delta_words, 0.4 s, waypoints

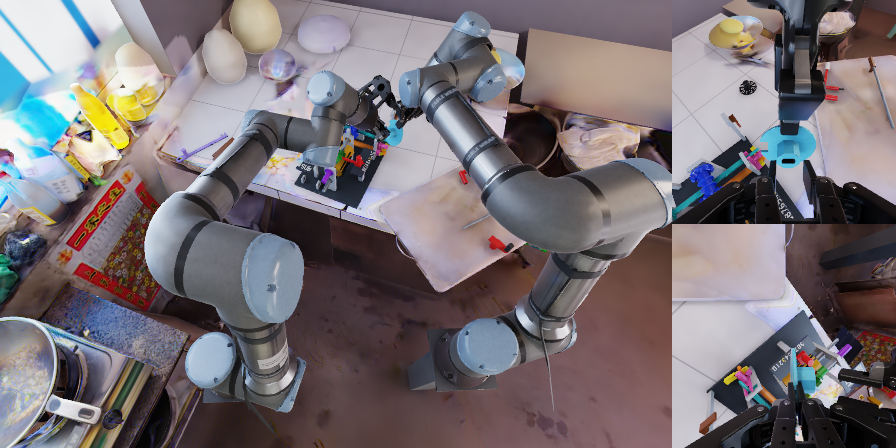R 170 792 740, -41 91 -6, -80 -39 -46, 5. L 118 780 713, 50 79 36, 43 13 -89, 30. Camera 1068, -2 89 47, 100 2 0

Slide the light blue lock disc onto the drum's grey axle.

R right 0 close 5 L right 22 down 37 away 15 tipnear 1 open 12
